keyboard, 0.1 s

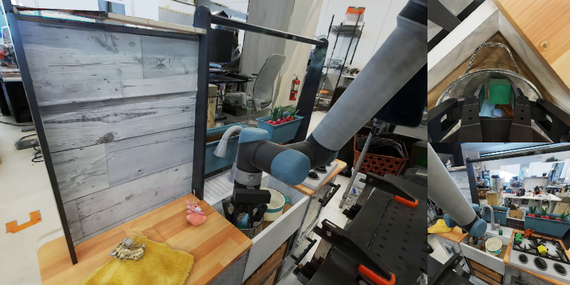R 126 483 477, 0 99 -14, -100 0 -2, 36. Camera 429, 3 40 91, 100 -9 0

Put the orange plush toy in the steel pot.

> r4 z6
